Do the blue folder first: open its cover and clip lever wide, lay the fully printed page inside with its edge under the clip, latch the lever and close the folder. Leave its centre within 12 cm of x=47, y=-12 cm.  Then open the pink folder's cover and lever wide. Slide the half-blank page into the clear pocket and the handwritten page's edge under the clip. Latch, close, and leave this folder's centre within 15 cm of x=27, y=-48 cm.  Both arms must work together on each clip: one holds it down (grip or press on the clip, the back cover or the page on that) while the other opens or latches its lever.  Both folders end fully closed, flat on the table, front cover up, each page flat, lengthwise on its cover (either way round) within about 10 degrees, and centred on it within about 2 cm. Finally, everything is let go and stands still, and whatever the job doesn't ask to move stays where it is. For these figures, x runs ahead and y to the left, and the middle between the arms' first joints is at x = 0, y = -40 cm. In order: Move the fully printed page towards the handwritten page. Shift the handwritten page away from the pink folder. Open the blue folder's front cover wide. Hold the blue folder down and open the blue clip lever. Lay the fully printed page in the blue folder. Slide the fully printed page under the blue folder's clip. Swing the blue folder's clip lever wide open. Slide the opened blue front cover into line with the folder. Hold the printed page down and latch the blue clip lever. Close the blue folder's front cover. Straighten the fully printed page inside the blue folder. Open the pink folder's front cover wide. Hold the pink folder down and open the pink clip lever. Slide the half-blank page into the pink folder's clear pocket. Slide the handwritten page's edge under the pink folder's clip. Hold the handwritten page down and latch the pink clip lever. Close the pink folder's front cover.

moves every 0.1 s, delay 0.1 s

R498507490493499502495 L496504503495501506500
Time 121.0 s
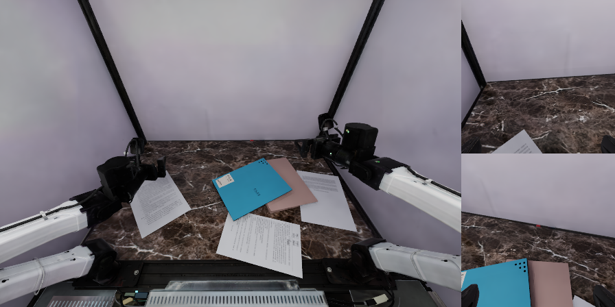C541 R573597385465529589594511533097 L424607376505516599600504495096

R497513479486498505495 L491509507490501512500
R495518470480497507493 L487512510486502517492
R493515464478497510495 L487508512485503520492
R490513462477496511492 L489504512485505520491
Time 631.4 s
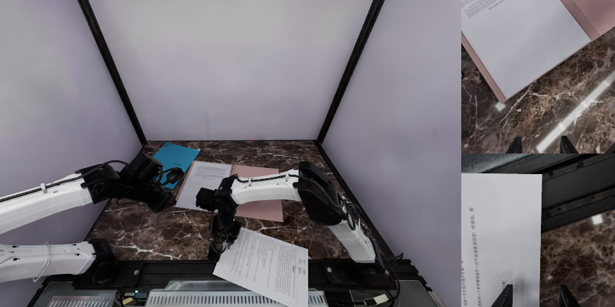C541 R492666316495595470407506535039 L447635344535587536573499432030

hold
hold
hold
R500498501
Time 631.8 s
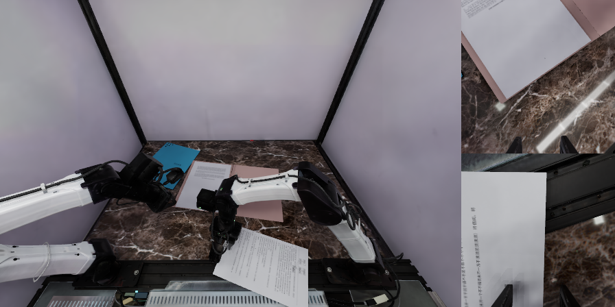C541 R492666316496595470407507535039 L447635344535587536573499432030

hold
R500498501
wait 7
R500501500
R499504501
R500506500
R499508501
R500511500
R499511501
R499513500
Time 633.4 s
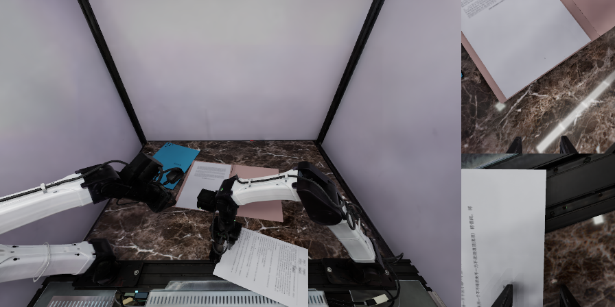C541 R492667316495595470407507536039 L447635344535587536573499432030

R499514500
R499513500
R500500500
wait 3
R499500500500500500461
R499500500500500500461
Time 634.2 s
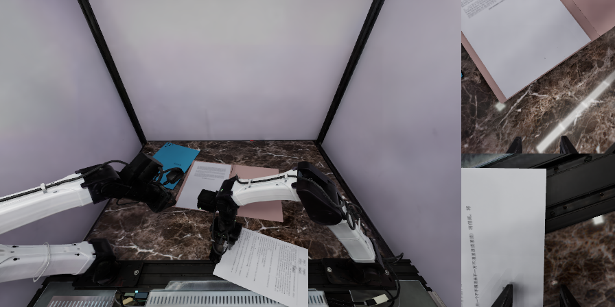C541 R493668316496595470407507536030 L447635344535587536573499432030

R498501501500500501479
R500501501500500500493
R500501501500500500493
R500501500500500500493
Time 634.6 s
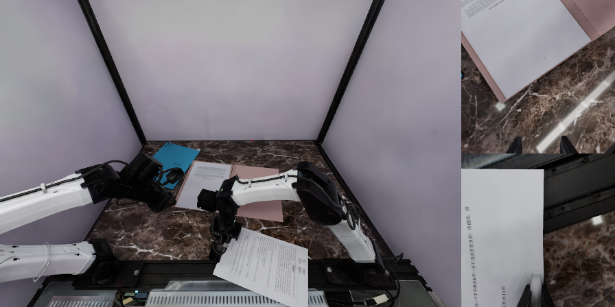C541 R492668316495595470407506536008 L447635344535587536573499432030

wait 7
R499493502
R497484505
R496475513500503501493
R494468520500506501493
R498467527500509500493
R501466530499511499493
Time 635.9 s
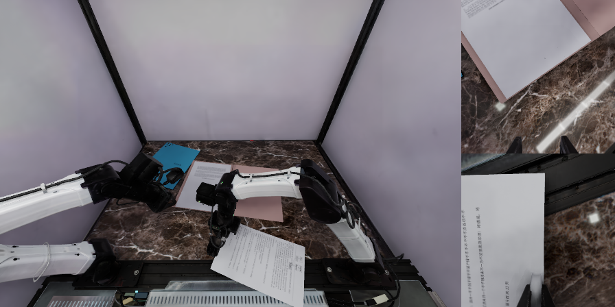C541 R490662320492595471408504538008 L447635344535587536573499432030

R507470533499515498493
R514475535499519497493
R514484525498516497493
R516484526499517498493
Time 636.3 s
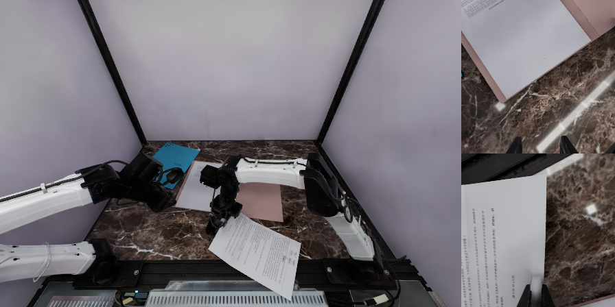C541 R492655332489595472413505550008 L447635344535587536573499432030

R516480529500519500493
R514479525501517501493
R517477530501519501493
R518475533502520502493
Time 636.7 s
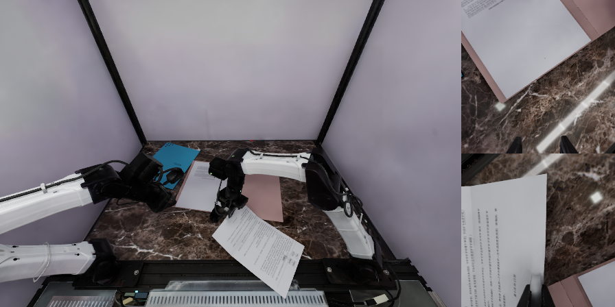C541 R497654340488595472423508563008 L447635344535587536573499432030

R515478527502517502493
R520480529502519502493
R522482530502520502493
R518483525502517502493
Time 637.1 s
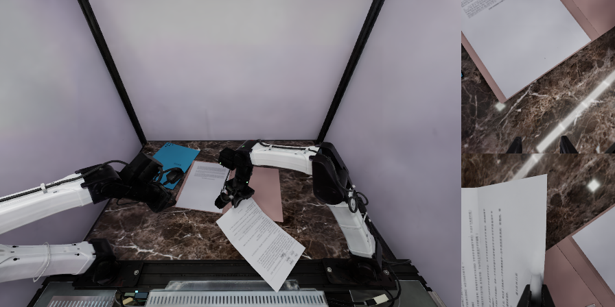C541 R504651349484595474434509575008 L447635344535587536573499432030

R520484530503518503493
R522486531503519503493
R519488525503517502493
R521488529504518503493
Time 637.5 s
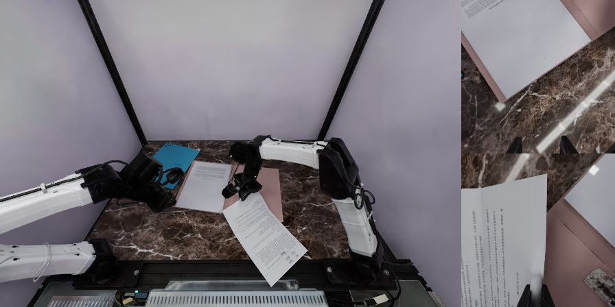C541 R512651357481595476448511585008 L447635344535587536573499432030

R522488532505519503493
R519488526504516503493
R521488531505518503493
R521489534505519503493
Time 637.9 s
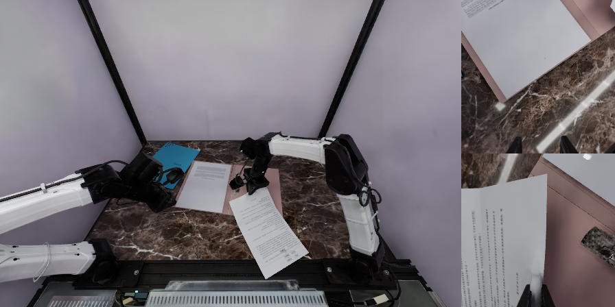C541 R520651365478595479462511592008 L447635344535587536573499432030

R517489528504517502493
R519490533505517502493
R520490535505517502493
R516491530505515502493
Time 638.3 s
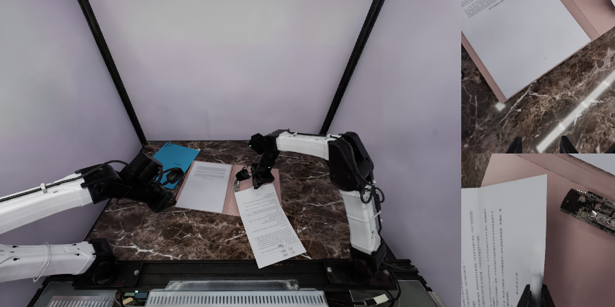C541 R527652373475595484477511597008 L447635344535587536573499432030

R518492535504516502493
R517494538504516501493
R513494533504514501493
R513497540504515501493
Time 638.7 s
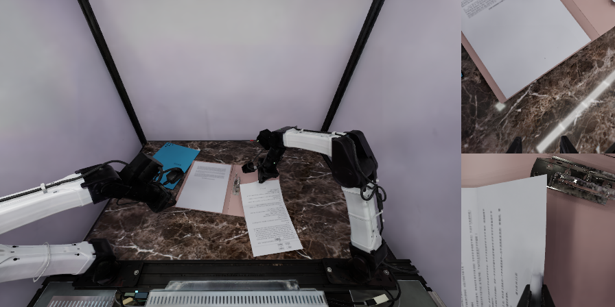C541 R534651382472595489491509599008 L447635344535587536573499432030

R514502541502516500493
R510503536502514500493
R512503538502512500493
R512501538502509500493
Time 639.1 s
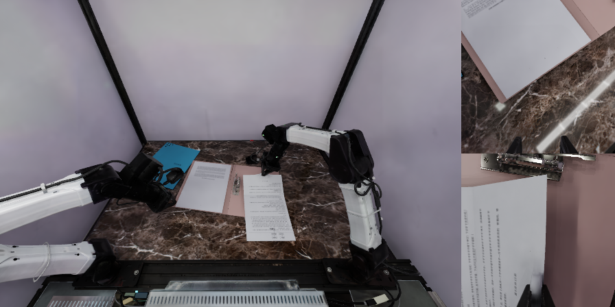C541 R539652392471596494504507600008 L447635344535587536573499432030

R506498531503506500493
R507499531502506500493
R507500524501505499493
R505499527502505499493
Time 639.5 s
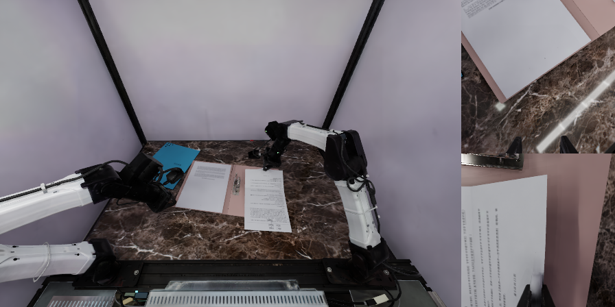C541 R541652401470595498510506599008 L447635344535587536573499432030

R505501520501504499493
R506501517501504499493
R504500515501503499493
R503499516501503499493
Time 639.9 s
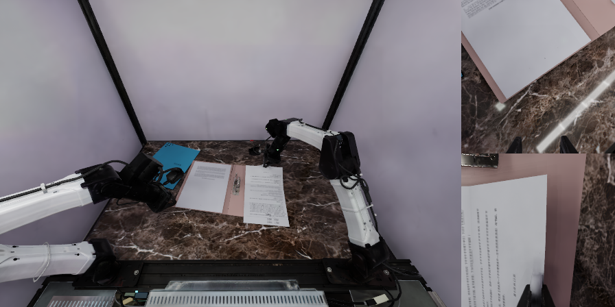C541 R543653407470595499513505599008 L447635344535587536573499432030

R503499515501503499493
R504500513501503499493
R504501512500503499493
R504500512501503499493
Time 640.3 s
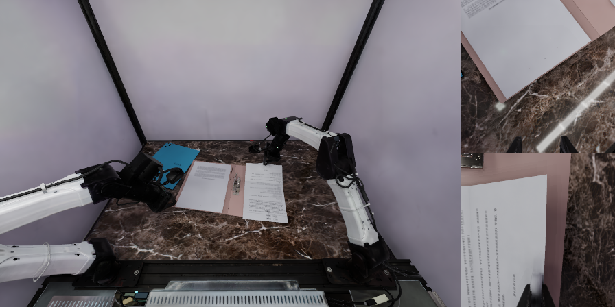C541 R543653411470595500514504599008 L447635344535587536573499432030

R503500513501503499493
R503500508501503499493
R502499506
R502499504
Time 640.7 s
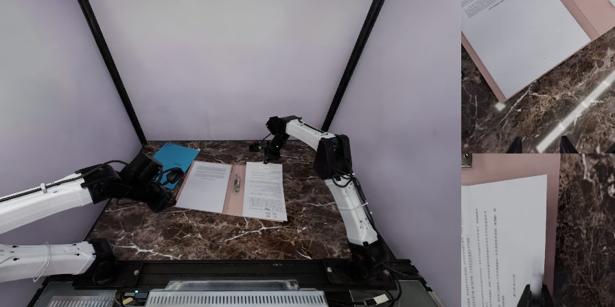C541 R544653413470595501515504599008 L447635344535587536573499432030

R501499504
R501499504
R501499504
R501499503
R500500503
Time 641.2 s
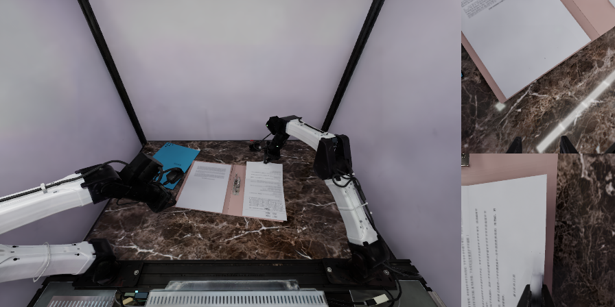C541 R544653414471596502516503599008 L447635344535587536573499432030

hold
hold
hold
hold
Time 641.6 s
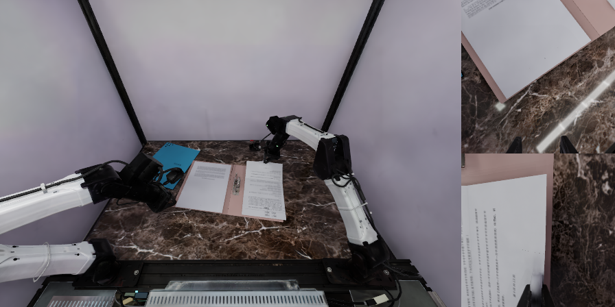C541 R544653414471596502517503598008 L447635344535587536573499432030

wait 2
R495500501501499500493
R491500502503499500493
R486500503504499499493
R483501504505500499493
R479501504506500499493
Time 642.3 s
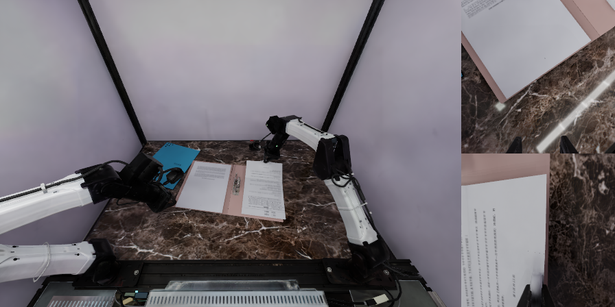C541 R544653415472596504518501598008 L447635344535587536573499432030

R476501504506499500493
R476502504506499500493
R477503504506499500493
R482510506505499500493
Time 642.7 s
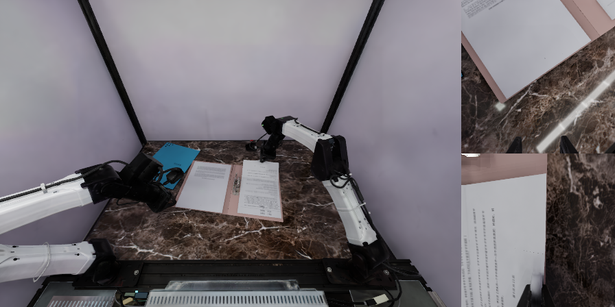C541 R539653416472596508518497598008 L447635344535587536573499432030

R485517507504499500493
R489524506503499500493
R492528505
R493525503
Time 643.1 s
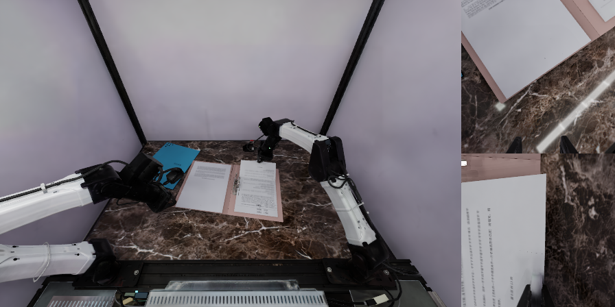C541 R537656418473595511518494598008 L447635344535587536573499432030

R493521502500499500493
R493518501
R494516500498499500493
R494513500
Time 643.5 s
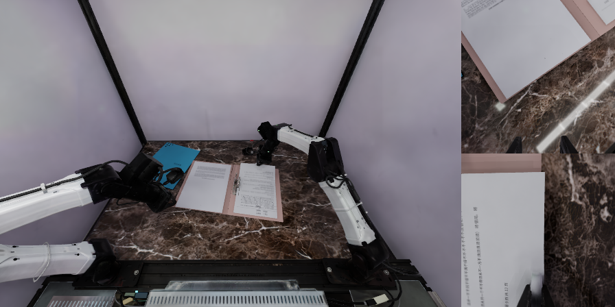C541 R537662419473596510518494598008 L447635344535587536573499432030

R494509501
R495507499
R495506500
R494505500
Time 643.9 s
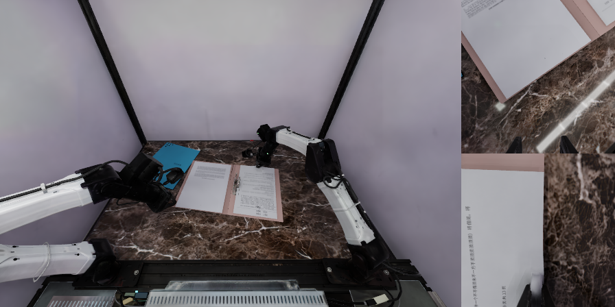C541 R537666419474596509518496598008 L447635344535587536573499432030

R495505499
R495506498
R495506498
R496506497
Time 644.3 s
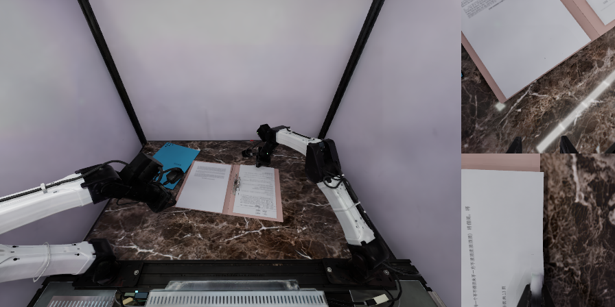C541 R536665420473596510518495598008 L447635344535587536573499432030

R496506497
R496506497
R496503497
R496501497
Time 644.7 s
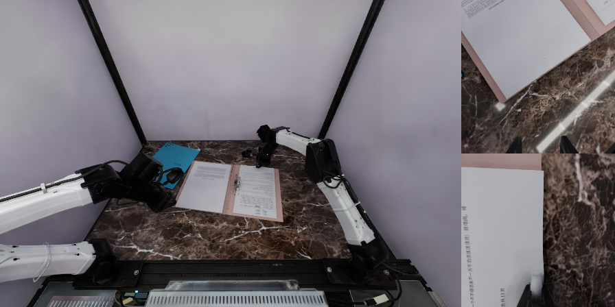C541 R536667419473596510518495598008 L447635344535587536573499432030

R496501497
R496501497
R497500497
R497500497
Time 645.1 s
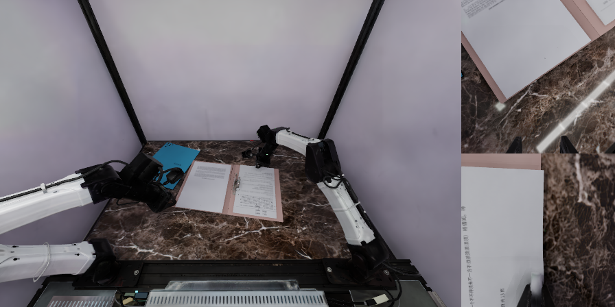C541 R536667420473596510518494598008 L447635344535587536573499432030

R497500497
R497500497
R498500497
R498500497
R499500497
R499500497
R499497496
R499493495
R498493493
R497493490
R498496490
R499498491
R500498494498500500515
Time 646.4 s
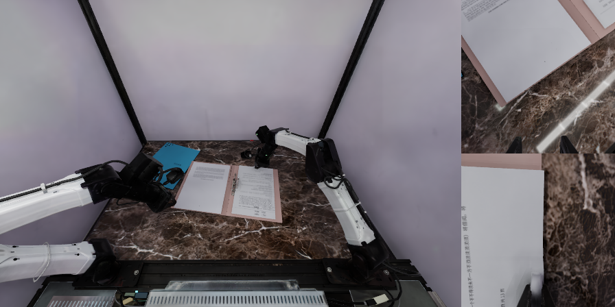C541 R535667418473596511517494598008 L447635344535587536573499432030

R502498496498500500515
R502498496498500500513
R503499494497500499500
R504499495
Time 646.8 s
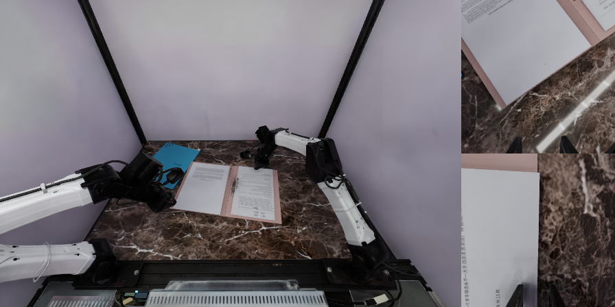C541 R534667418472595511517493598021 L447635344535587536573499432030

R504499495
R504499495
R503499497
R503498498
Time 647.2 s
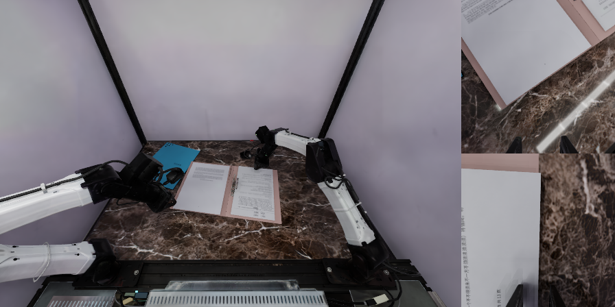C541 R534667418471595511517494598021 L447635344535587536573499432030

R503498498
R502489500
R501480502
R501471500501502500500
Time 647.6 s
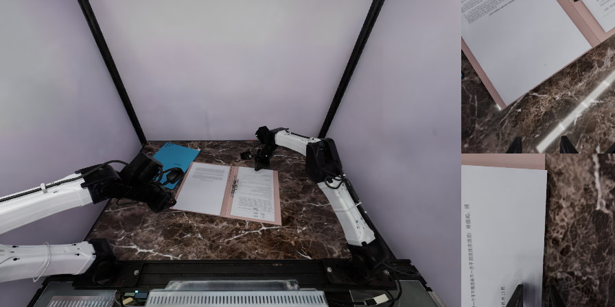C541 R535667415473596506517498599021 L447635344535587536573499432030

R500463502503504502500
R501468503502512502491
R502470506501518503491
R503470509501524503488
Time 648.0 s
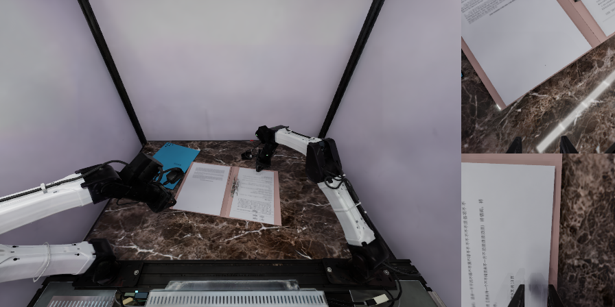C541 R536665411475597501521505598016 L447635344535587536573499432030

R504472510500526503494
R506473511500528503490
R507474512501529502495
R508474514502529502500
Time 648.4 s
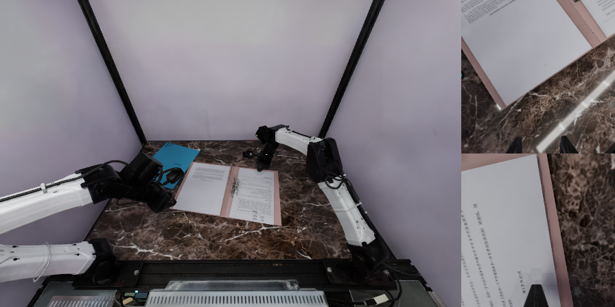C541 R537664409476597497543513590000 L447635344535587536573499432030

R509474514502530502500
R511475514501530501500
R512478513501530501500
R513479513501530500500
